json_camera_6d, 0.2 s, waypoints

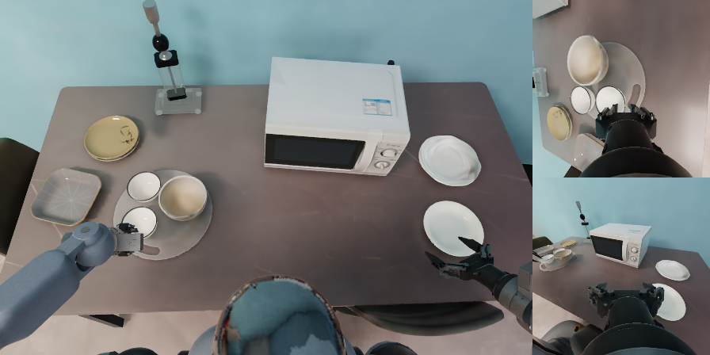R 449 172 907, -34 -35 87, 92 -31 24, 103. L -403 187 1099, -3 12 99, 1 99 -12, 35. Camera 1121, 2 -48 -87
{"right": {"position": [0.449, 0.172, 0.907], "rotation": [-0.191, -0.885, -0.425, 0.920, -0.313, 0.237], "gripper": 0.103}, "left": {"position": [-0.403, 0.187, 1.099], "rotation": [0.999, -0.009, 0.031, 0.013, 0.993, -0.117], "gripper": 0.035}}

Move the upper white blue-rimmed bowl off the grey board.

{"right": {"position": [0.449, 0.172, 0.907], "rotation": [-0.191, -0.885, -0.425, 0.920, -0.313, 0.237], "gripper": 0.103}, "left": {"position": [-0.405, 0.191, 1.120], "rotation": [0.999, -0.012, 0.032, 0.016, 0.992, -0.123], "gripper": 0.033}}
